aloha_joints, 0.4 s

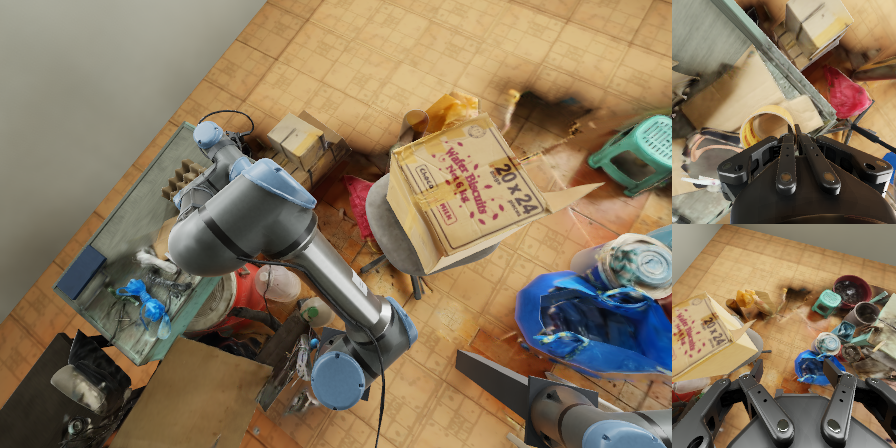R joints -73 -55 -113 -76 81 15, 379 -349 527, 47 -3 -88, -2 -100 2, 87. L joints -36 -136 -89 -45 90 28, 513 746 40, 0 -1 -100, 42 -91 1, 5. Camera 173 242 1047, 22 15 -96, 21 -97 -11
[-0.636, -2.365, -1.558, -0.793, 1.572, 0.481, 0.06, -1.275, -0.955, -1.964, -1.324, 1.410, 0.259, 1.00]

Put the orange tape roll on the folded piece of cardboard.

[-0.636, -2.370, -1.558, -0.788, 1.572, 0.481, 0.37, -1.275, -0.955, -1.964, -1.324, 1.410, 0.259, 1.00]
